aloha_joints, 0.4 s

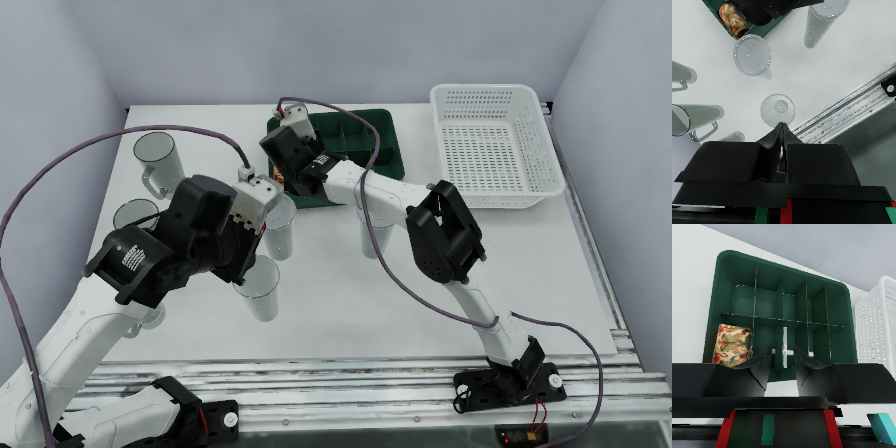R joints 44 135 116 -24 46 12, 499 12 117, 86 -16 -49, 0 -95 32, 35. L joints -42 60 74 -62 -1 0, 192 141 260, 51 -44 -74, -65 -76 -1, 1. Camera -181 50 928, 53 -7 -84, -12 -99 1
[-0.728, 1.055, 1.297, -1.075, -0.018, -0.005, 0.01, 0.766, 2.352, 2.016, -0.416, 0.795, 0.216, 0.41]

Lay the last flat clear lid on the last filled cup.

[-0.728, 1.055, 1.297, -1.073, -0.018, -0.005, 0.02, 0.747, 2.345, 1.939, -0.310, 0.794, 0.202, 0.41]
